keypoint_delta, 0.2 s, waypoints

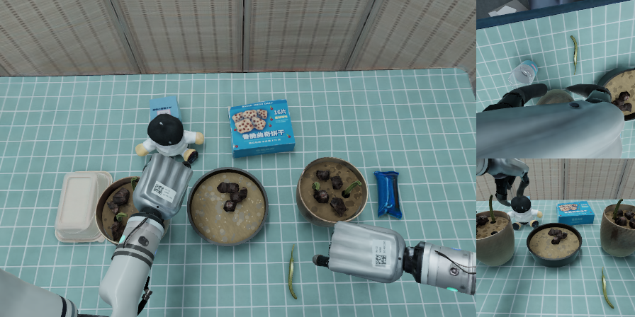R 181 651 72, 0 100 0, -99 0 15, 26, tips 1 104 120, -9 130 143, -13 84 77, -31 89 70, -47 89 61. L -143 658 212, -9 97 23, 39 -17 90, 38, tips -2 92 128, 14 125 152, 17 85 87, 30 82 75, 47 84 65. Camera 861, -1 92 39, 100 1 0

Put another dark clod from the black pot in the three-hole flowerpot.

R499500500507500499495500500t500501499i500499500l500500500 L566560498540505486476495522t500501499i500499500
